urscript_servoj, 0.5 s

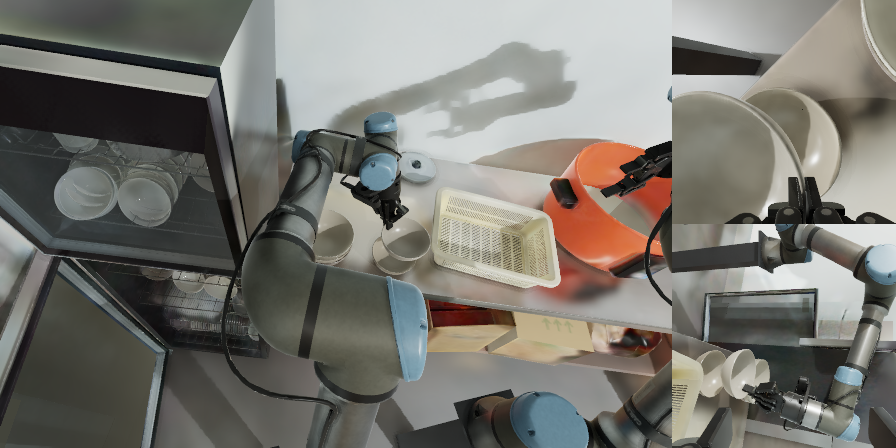R joints -129 -122 -48 -163 133 109, 401 -567 425, -9 94 -33, -3 33 94, 88. L joints -112 -124 -70 -87 72 -142, 537 -147 151, -29 -18 -94, 80 49 -34, 5. Camera 46 195 939, 53 -20 -82, -21 -97 10
servoj([-2.2559, -2.1213, -0.8320, -2.8436, 2.3194, 1.9050]) # right
rq_move(0) # right
servoj([-1.9530, -2.1701, -1.2261, -1.5175, 1.2638, -2.4854]) # left
rq_move(240) # left

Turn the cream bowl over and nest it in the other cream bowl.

servoj([-1.9479, -2.2037, -1.2327, -1.4811, 1.2640, -2.4820]) # left
rq_move(254) # left
